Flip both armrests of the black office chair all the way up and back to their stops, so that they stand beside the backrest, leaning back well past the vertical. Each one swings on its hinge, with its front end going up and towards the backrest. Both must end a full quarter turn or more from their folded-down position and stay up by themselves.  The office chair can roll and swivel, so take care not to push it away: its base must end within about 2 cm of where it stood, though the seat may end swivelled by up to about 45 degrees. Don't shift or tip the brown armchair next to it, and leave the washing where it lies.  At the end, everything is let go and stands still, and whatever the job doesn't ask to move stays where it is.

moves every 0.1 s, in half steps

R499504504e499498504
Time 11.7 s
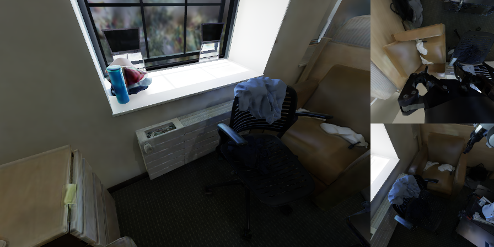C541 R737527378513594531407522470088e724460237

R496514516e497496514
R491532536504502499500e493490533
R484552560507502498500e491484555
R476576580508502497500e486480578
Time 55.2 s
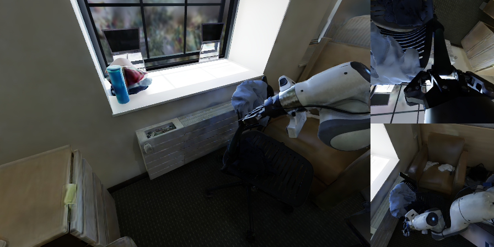C541 R561602374454577544430498429055e659490291

R454478550511496505490
R457480547510496507490
R461480546510496507490
R464480543510496507490
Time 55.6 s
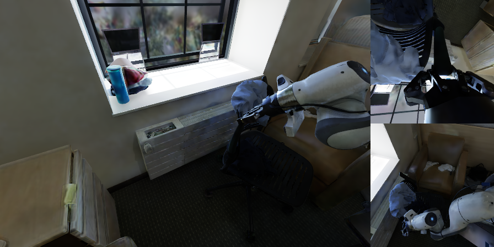C541 R560602375454577544430498429055e658490292

R465480542511496505490
R465480542511496505490
R468482539511498505490
R472482534509498506490
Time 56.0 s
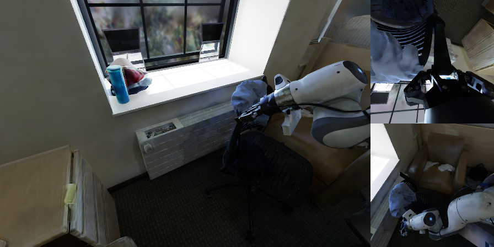C541 R558602377453576545430499428054e657492293

R479484527507498504490
R483484520507498504490
R489484514506498503490
R493484510
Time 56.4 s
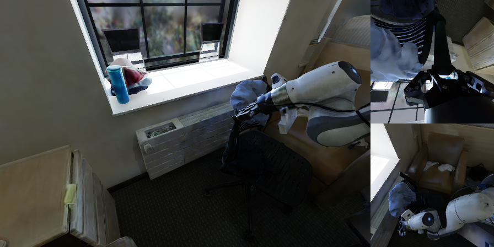C541 R556602380452575546431500428054e656494293

R496486507
R499486504
R499486501
R499486501
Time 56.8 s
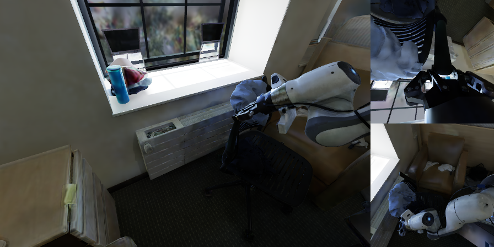C541 R555602380452574546432501427054e656494294

R499486501
R499488501
R499488501
R499488501
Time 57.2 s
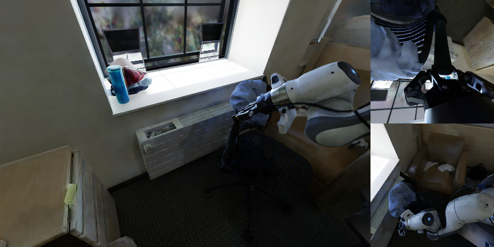C541 R555602380452574546431501427054e656494293

R500488500
R500488500
R500488500
R500488500
R500496500
R501504499
R501510499
R503516497
R503522497
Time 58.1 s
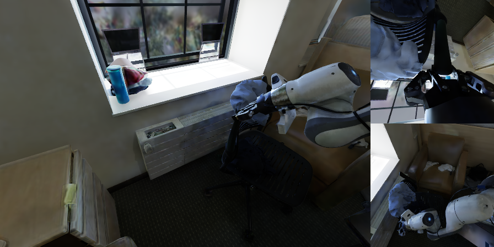C541 R555601380451573547431501427054e656495293

R504528496
R504532493
R504532493
R506534491
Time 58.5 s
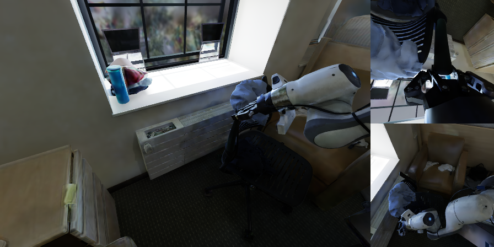C541 R555601381450572548431500427054e655495293

R506534491494502497490
R506534491494502497490
R506534491494502497490
R506534491494502497490
R506534491494502497490
R506534491494502497490
R506532491494502497490
R506532491494502497490
R506532491494502497490
R506532491496502496490
R506532491496502496490
R507532490496500496490
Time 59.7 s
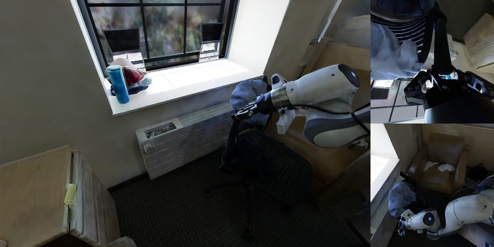C541 R555601381450572548431500428054e655495294

R507532490496500496490
R507532487496500496490
R500532497497500497490
R493532504500500500490
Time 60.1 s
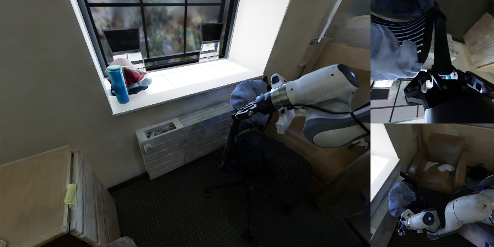C541 R555601381450572548431499428054e655496294

R490532507
R487532507
R489534506
R487534504498498493490
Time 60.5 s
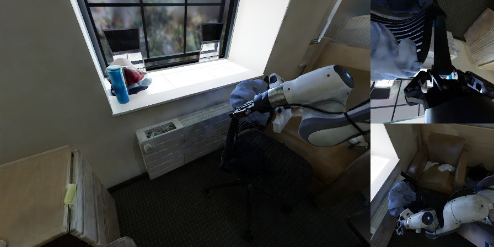C541 R553601384448570549430498429054e655498295

R487534504498496493490
R486536503497496492490
R486536506498496490490
R486538506497496489490
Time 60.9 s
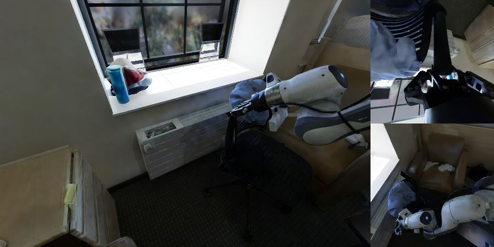C541 R551601387447570549430497429054e654500297

R485538507498496487490
R483540509497496486490
R482540510497496486490
R480540512497494486490
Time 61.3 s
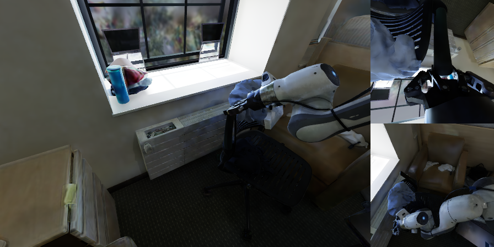C541 R548602389448570549429496430054e654503299

R482542510498494487490
R483542509500494486490
R486542506500492486490
R490540502500492486490
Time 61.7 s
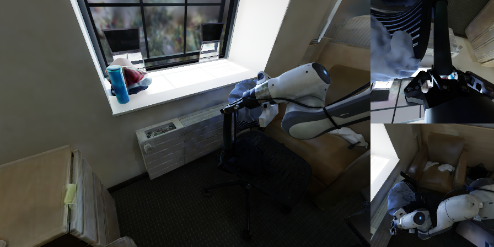C541 R545602393448570549429495430054e653506301

R492542500500492486490
R493542499501492484490
R492542500500492483490
R494540494500492483490
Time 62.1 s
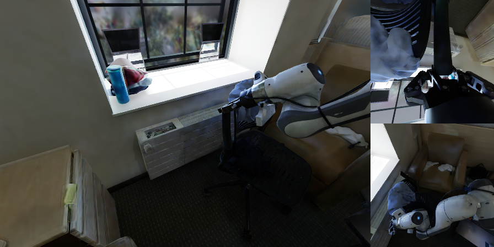C541 R543603395448570549428495430054e653509302

R498540490500492483490
R501538487501492484490
R504536484501490484490
R505536483500490483490
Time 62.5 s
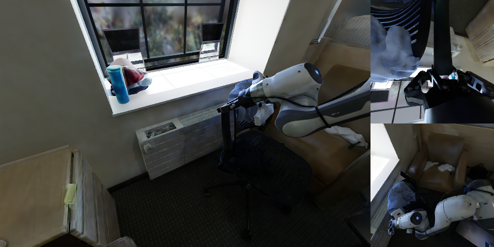C541 R542603395448570549428495431054e653510303

R507536482500492483490
R507536482500492483490
R507536482500492483490
R507536482500492483490
R507536482500492483490
R507536482500492483490
R507536482500492483490
R507536482500492483490
R500500500500500500490
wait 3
R497510503501500496490
R494518506501500493490
R494524509501500490490
R494528509503500489490
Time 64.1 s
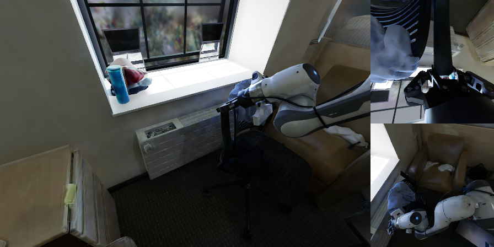C541 R541604396448569549428494431054e652512303

R496532507503498486490
R496532507501498484490
R496532507500498483490
R496532507498498482490
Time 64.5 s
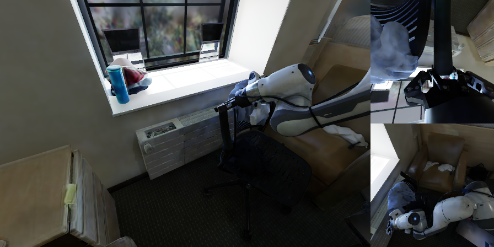C541 R540605398449570550427495431054e652514304

R499530501500498483490
R501528499500496486490
R504526496500496486490
R506526494500496486490
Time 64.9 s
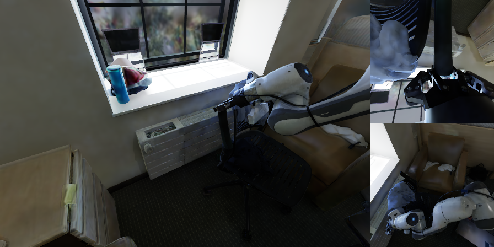C541 R539605399449571550427496432054e651516304

R506526494500496486490
R507526493500496486490
R507526493501496487490
R507526493501496487490
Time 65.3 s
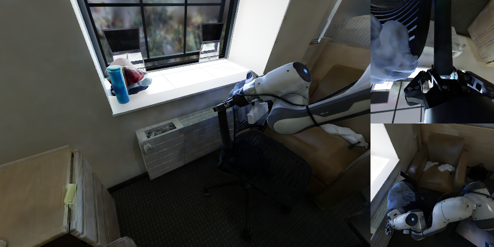C541 R539605399450571549427496432054e651516304

R508526491501496487490
R508526491501496487490
R508526491501496487490
R508526491501496487490
R508526491501496487490
R504514496500498494520
R500500500500500500520
R506492494500500500520
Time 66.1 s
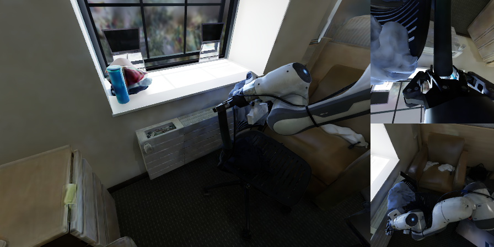C541 R538606399450571549427495432066e651516304

R513480490500500500513
R535452478
R556426465
R577400444
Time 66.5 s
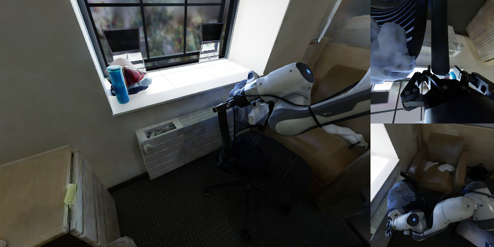C541 R538604397448570549427494432074e651515304

R594382426
R585404435501500493500
R594406429498500493500
R601408425498500493500
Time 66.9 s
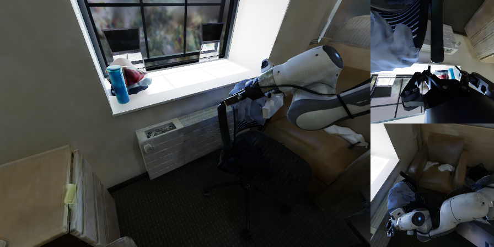C541 R545589390448570550427495432074e655498297

R587430439
R573450454
R556470468
R545484479
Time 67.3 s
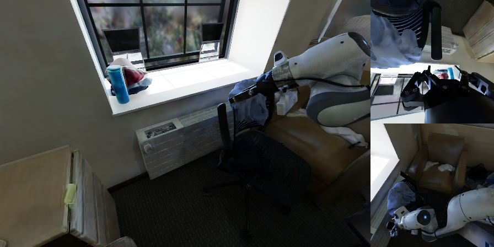C541 R551584385449571549427495432074e660489292

R538488487
R534486488
R528486488
R524494487
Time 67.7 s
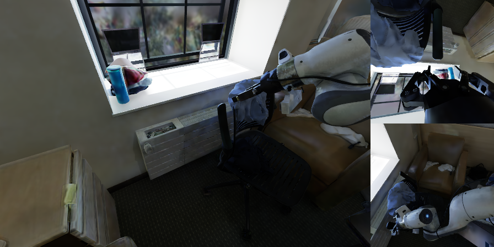C541 R553582384450571550427495432074e661487291

R518502490
R511506494
R503508500
R497506503
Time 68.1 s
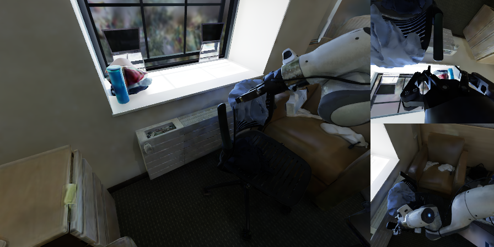C541 R556582383450572549427496432074e662485290

R494502503
R493500504
R493500504
R493502504
R493502504
R493502504
R493502504
R493502504
R494502503
R496504504
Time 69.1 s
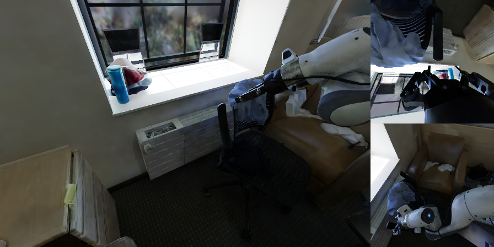C541 R555582383450571549427496432074e662485290

R497504503
hold
hold
hold
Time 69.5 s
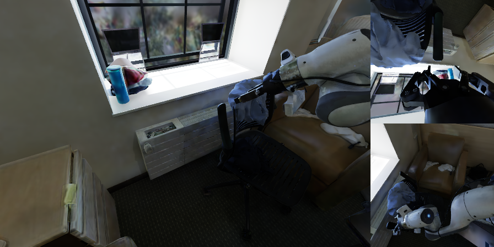C541 R555582383450571549427496432074e662485290

hold
hold
hold
hold
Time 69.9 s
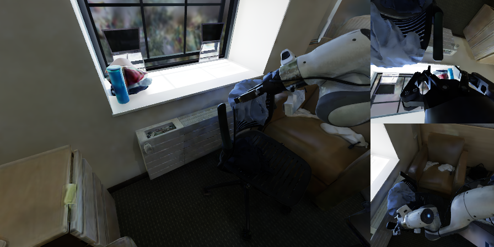C541 R555582383450571549427496432074e662485290

hold
hold
hold
hold
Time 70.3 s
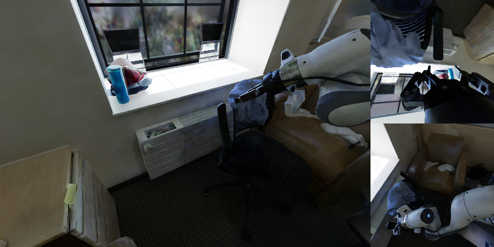C541 R555582383450571549427496432074e662485290

hold
hold
hold
hold
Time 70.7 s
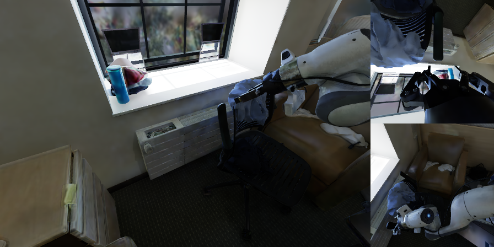C541 R555582383450571549427496432074e662485290

done
